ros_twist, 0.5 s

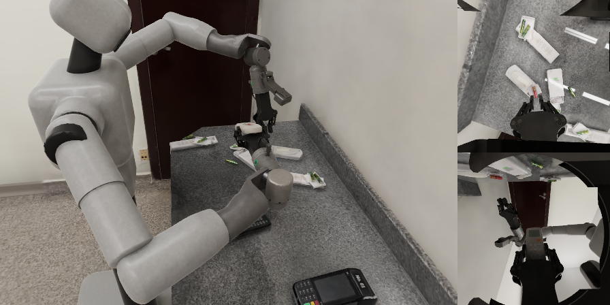R 409 -49 206, -1 100 3, -100 -1 0, 49. L 525 107 97, 13 -29 -95, -93 -36 -2, 14. Camera 190 -812 666, 17 81 -56, 98 -20 1

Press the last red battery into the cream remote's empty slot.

right_twist: {linear: {x: 0.000, y: 0.000, z: 0.000}, angular: {x: 0.00, y: 0.00, z: 0.00}}
right_gripper: {position: 0.030}
left_twist: {linear: {x: 0.009, y: 0.018, z: -0.036}, angular: {x: 0.07, y: 0.04, z: 0.11}}
left_gripper: {position: 0.016}
